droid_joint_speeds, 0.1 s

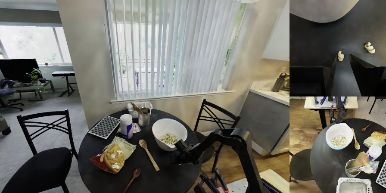R joints 24 122 51 6 17 33, 380 111 50, 49 -12 -87, -23 -97 0, 27. Camera -83 519 810, 87 -25 -42, -27 -96 1

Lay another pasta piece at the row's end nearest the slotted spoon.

[-0.08, -0.77, 0.04, -0.71, -0.10, -0.34, 0.67]
